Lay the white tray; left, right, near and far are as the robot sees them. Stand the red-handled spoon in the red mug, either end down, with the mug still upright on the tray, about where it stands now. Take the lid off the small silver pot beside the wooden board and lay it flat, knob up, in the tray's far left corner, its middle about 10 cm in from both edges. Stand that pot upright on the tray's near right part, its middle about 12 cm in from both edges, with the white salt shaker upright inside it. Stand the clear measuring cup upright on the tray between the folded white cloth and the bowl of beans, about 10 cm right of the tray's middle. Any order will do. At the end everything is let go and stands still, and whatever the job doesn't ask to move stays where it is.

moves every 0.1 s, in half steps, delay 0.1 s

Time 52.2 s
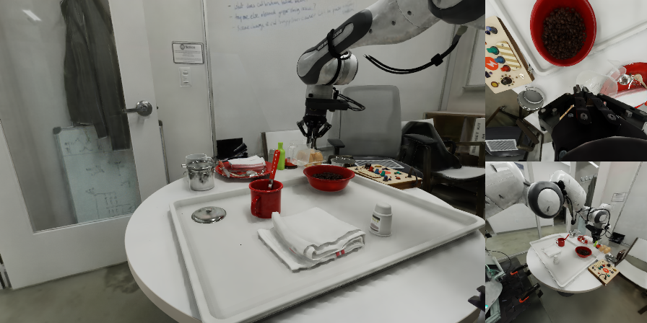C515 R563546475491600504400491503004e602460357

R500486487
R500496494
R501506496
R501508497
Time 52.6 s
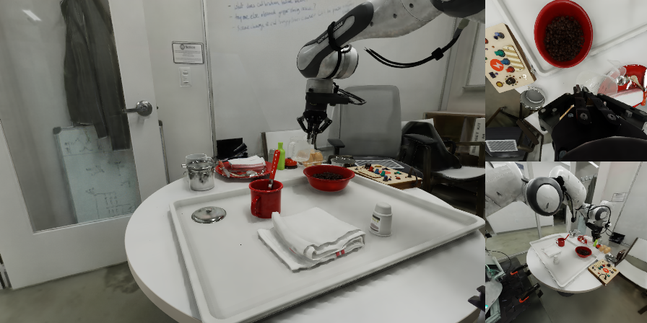C515 R563542473491600502400491502004e602459357

R502506499
hold
R501500504
R501498504
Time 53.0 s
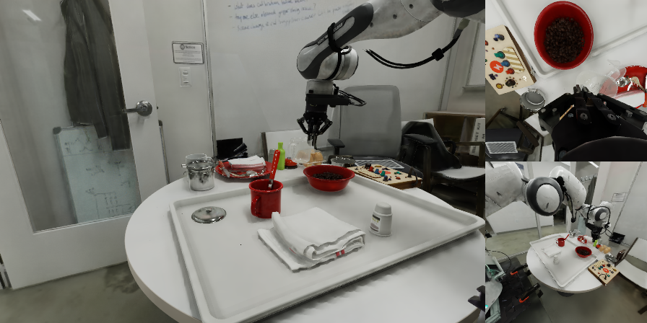C515 R563543473492600501400492503004e602459357

R501498504
R501500504
R501500504
R501500504
R501502504
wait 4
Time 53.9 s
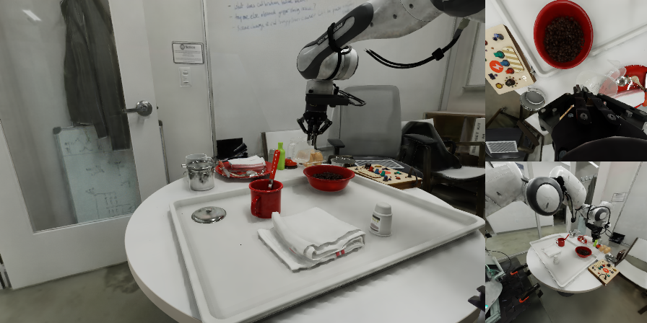C515 R563543473491600502400491503003e602458357

hold
R505478488502496499496
R504458474502492499496
R510450445500486500496
R512448419497482499496
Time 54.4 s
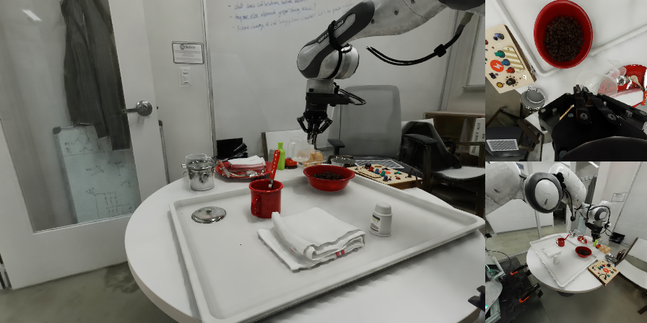C515 R563541473491600503400491502003e602454356

R513460421497484499496
R515472407497480499496
R517482400498476501496
R516490416498480501496
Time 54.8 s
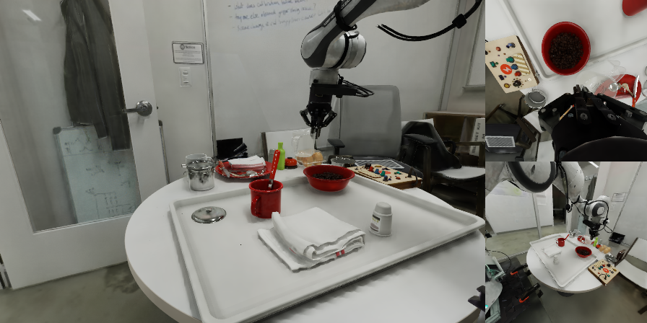C515 R563535463491600502400492496003e604440350

R518492411500480500496
R519490406500480500496
R517490407500478500496
R517490400500478500496
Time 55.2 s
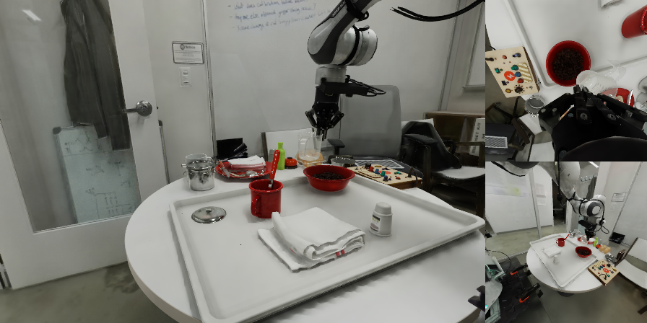C515 R565535451492600501401492487003e606429343

R517488400503478501496
R519490398503478501496
R519492398503478501496
R519492398503478501496
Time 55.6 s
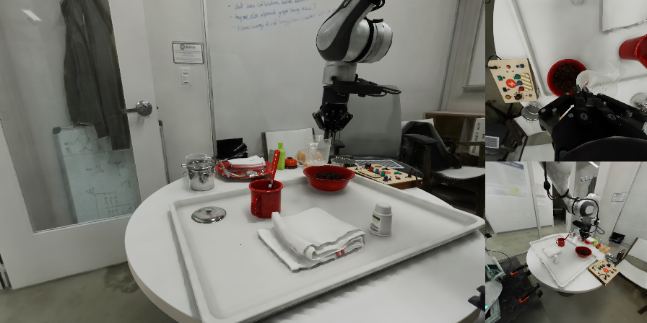C515 R567536437492600500403492478003e609419335

R514492416503480503496
R513496421503478503496
R511500421501476504496
R510518426502478506496
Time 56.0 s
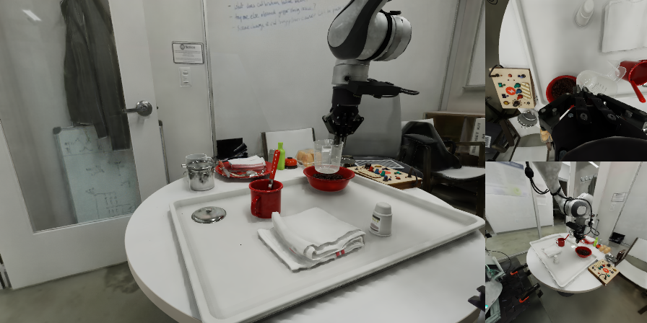C515 R570537422493600499405493468003e611412327

R507532429502480506496
R503536442502484506496
R498548465502486506496
R494550487502488508496
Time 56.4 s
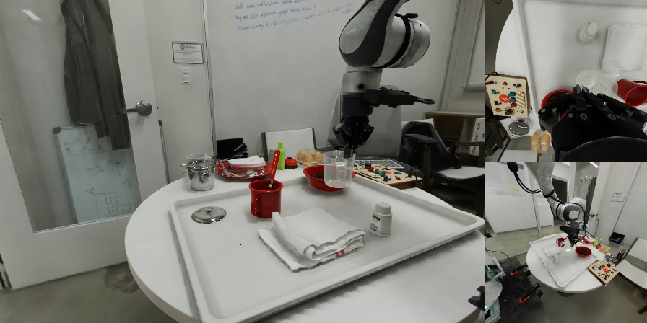C515 R572543410494600498409494459003e612409322

R491550505502488508496
R490548516502490508496
R488542523502492506496
R487538525502494506496
